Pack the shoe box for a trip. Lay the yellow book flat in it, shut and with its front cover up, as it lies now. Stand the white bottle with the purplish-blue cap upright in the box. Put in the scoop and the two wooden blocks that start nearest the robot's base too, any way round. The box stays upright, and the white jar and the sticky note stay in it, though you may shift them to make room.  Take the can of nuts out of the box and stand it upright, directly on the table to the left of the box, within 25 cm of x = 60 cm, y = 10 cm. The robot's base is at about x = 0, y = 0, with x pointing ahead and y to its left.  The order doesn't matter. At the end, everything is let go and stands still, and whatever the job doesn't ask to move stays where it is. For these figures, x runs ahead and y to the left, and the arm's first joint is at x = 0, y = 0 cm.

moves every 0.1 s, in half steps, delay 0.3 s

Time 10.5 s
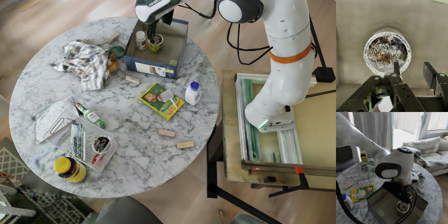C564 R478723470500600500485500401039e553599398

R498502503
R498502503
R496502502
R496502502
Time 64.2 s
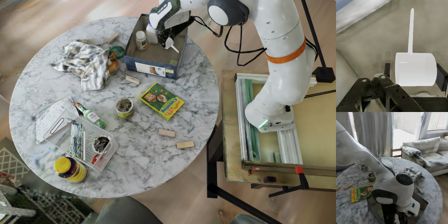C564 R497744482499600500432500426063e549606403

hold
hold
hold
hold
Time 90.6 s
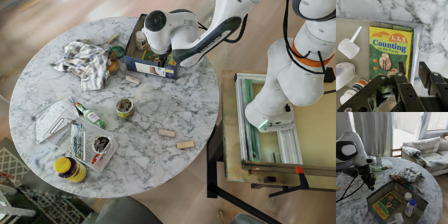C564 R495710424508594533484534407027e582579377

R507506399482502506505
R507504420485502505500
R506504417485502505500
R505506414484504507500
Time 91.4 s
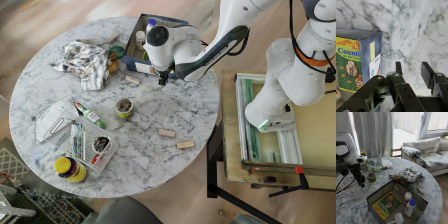C564 R496714401508597524482525405034e585578375

R499506420485502510500
R500506423486502508500
R500506418483504508500
R500508404483504508500
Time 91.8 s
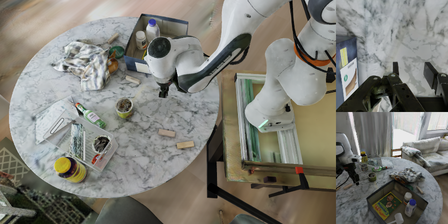C564 R496716386506598519481519404042e585578373

R499506425486502508500
R498506422486502508511
R499510417486504508511
R497512412484504507509
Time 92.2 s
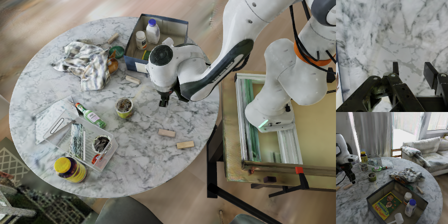C564 R497718375505599513480514403042e585578372

R498510426487504506500
R495510436489502507500
R494510445490502505500
R493512449490504505500
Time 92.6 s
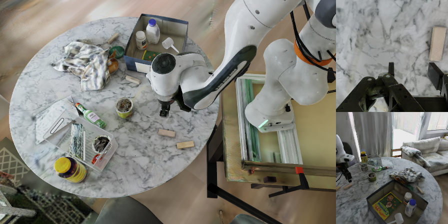C564 R497719364503600508479509403053e585578370

R493510454490504505500
R492510460491504506500
R493508465492502505500
R494508468492502505500
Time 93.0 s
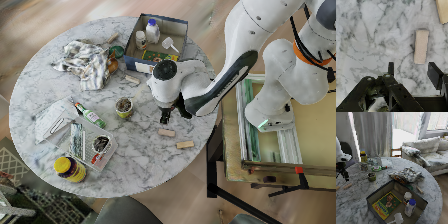C564 R497720356503600505479506402053e584578369

R494506471492502505500
R493506473492502505500
R493506473492502505500
R493504477494502506500
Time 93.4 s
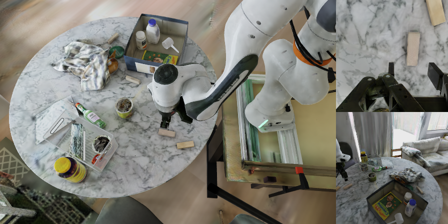C564 R498721352502600503479504402053e583578368

R492504483495502504500
R493504489495502504500
R492502490495502504500
R492502490495502504500
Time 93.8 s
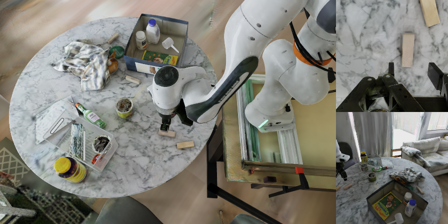C564 R498721350502600502479503402053e583578367

R492502490495502504500
R495502492
R498502496
hold
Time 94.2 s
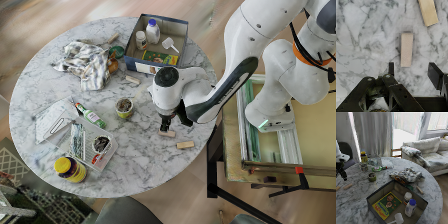C564 R497721349501600502478502402053e583578367

hold
R500500504
R500500504
hold
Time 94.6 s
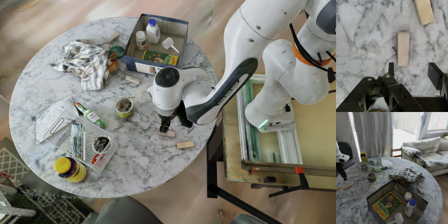C564 R497722348500600500477500403053e582579367

hold
hold
hold
hold
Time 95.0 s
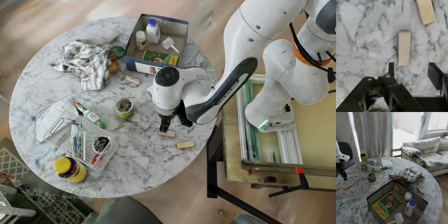C564 R497722348500600500478500403053e582579367

R500526500
R499554502500498500500
R499576502
R497588501
R496566502
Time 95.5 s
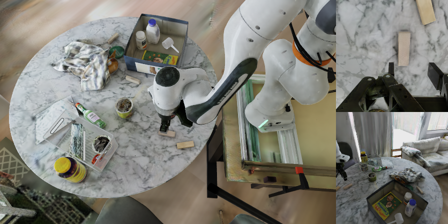C564 R497723348500600500478500402053e581579366

R495560501
R491550499
R489546498
R488534497
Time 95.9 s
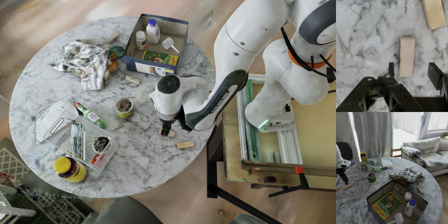C564 R498734348500600500479500402053e573582362

R487530499
R485526498
R487524499
R487524499
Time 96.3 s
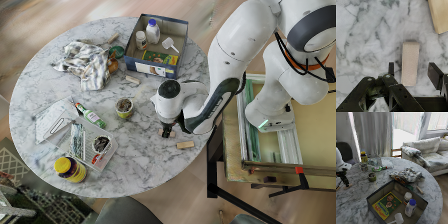C564 R498740349500600500479500402053e568585360

R488524497
R488524497
R488522497
R488518497
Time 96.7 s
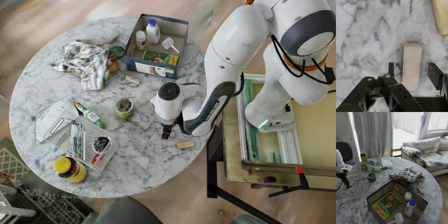C564 R498743349500600500479500402053e565586359

R488512497
R488506497
R488502497
R488500497
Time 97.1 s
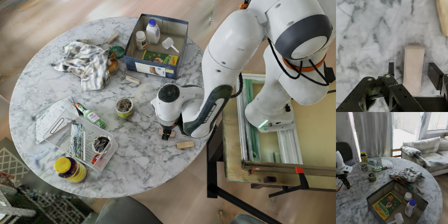C564 R498746349500600500479500402053e563588358

R490500497
R494502499
hold
hold
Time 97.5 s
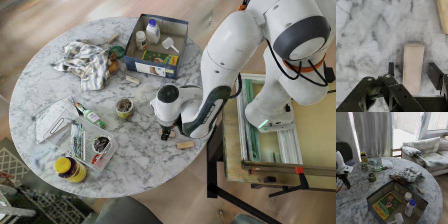C564 R497747348500600500479500402053e562588358

hold
hold
hold
hold
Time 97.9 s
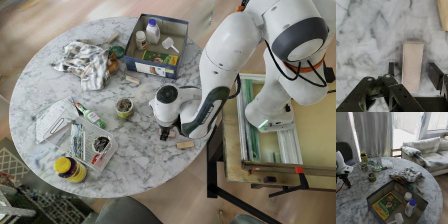C564 R496747348500600500479500402053e561589358

hold
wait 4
R503498499500500500460
R503498499500500500460
R503498499500500500460
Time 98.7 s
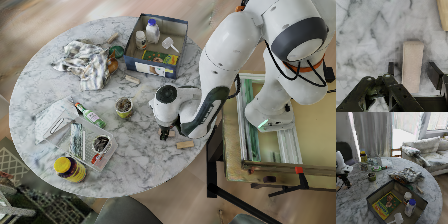C564 R496747348500600500479500402053e561589358

R502498501500500500460
R500498500500500500471
R500498500500500500476
R500498500500500500476
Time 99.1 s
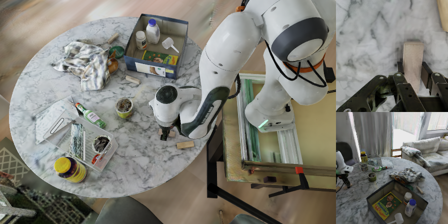C564 R496747348500600500479500402027e561589358

R500498500500500500476
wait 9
R502454501
R502408501
R501366503
R502342504
R503340523
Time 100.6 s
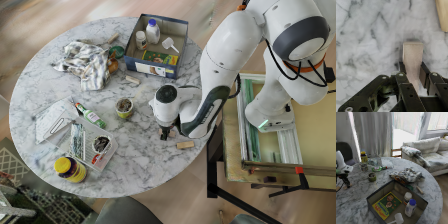C564 R496745348501600500479500402024e564587359

R504350544
R502390569
R497426585
R492456594
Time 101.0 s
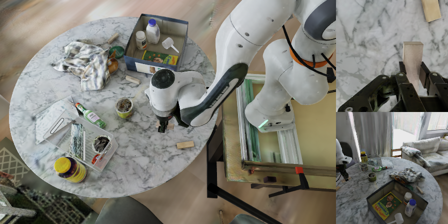C564 R494724350501600500481500402024e579580366

R496482568
R491496569
R486502573
R481504589
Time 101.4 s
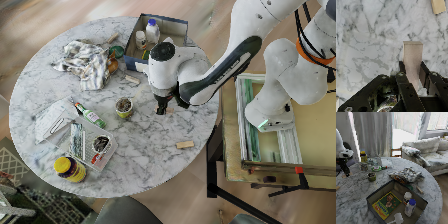C564 R494710361500600499478499402024e590577372

R481504573
R479506576
R477508580
R474510592
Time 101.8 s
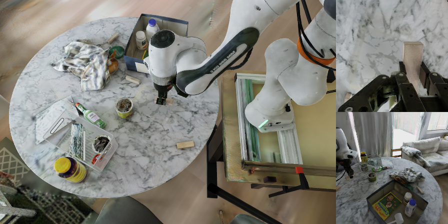C564 R493709371500600498478498402024e591577374

R476512574
R474512578
R473512579
R468512591
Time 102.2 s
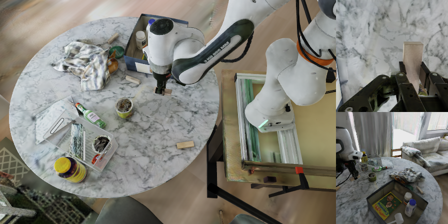C564 R491708383499600499478498402024e590577375

R473514572
R473514575
R471514578
R470514592
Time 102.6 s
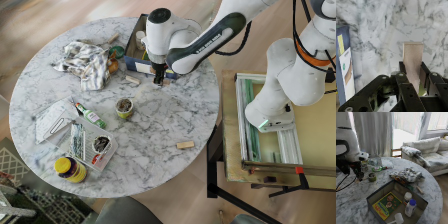C564 R490708394499600499479499402024e588577376

R473514575
R473514579
R471514583
R469514593
